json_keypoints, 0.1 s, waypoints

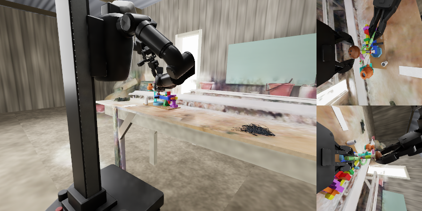R 449 -17 145, 75 61 -27, 63 -77 0, 16. L 518 43 236, 43 -12 -89, 27 96 0, 54. Camera -577 -840 258, 76 62 -18, 63 -77 0
{"right": {"points": [359.4, -89.6, 176.7, 437.9, -2.8, 144.6, 460.4, -30.4, 144.8]}, "left": {"points": [466.2, 57.6, 342.9, 528.4, 78.8, 235.9, 508.1, 7.4, 235.7]}}

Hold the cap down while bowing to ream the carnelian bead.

{"right": {"points": [364.0, -86.7, 176.7, 446.6, -5.2, 144.6, 459.4, -20.6, 144.7]}, "left": {"points": [465.9, 58.7, 343.2, 526.6, 71.7, 236.4, 510.5, 15.1, 236.5]}}
